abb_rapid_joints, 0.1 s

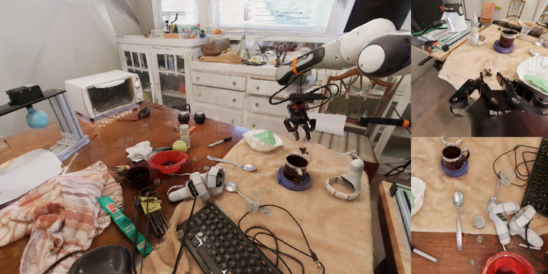R joints -44 63 -3 -61 16 68 12, 407 -319 52, -41 74 -53, 88 48 -1, 40. Camera 381 537 512, 45 -73 -52, -85 -52 -1
MoveAbsJ [-43.8,62.8,-3.3,-61.0,15.9,68.0,12.4], vmax, fine, tool0;
g_MoveTo 40.2;

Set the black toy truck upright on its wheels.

MoveAbsJ [-43.7,62.6,-3.4,-61.6,15.9,68.4,12.2], vmax, fine, tool0;
g_MoveTo 40.0;
